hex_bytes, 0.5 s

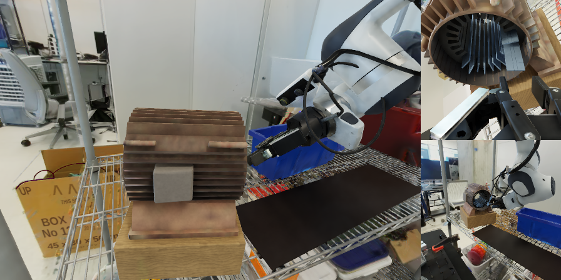R 106 209 375, -83 44 -34, -7 52 85, 36. Camera 365, 3 42 91, 100 -7 0

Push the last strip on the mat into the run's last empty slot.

8837ED8D68037FA808D5D
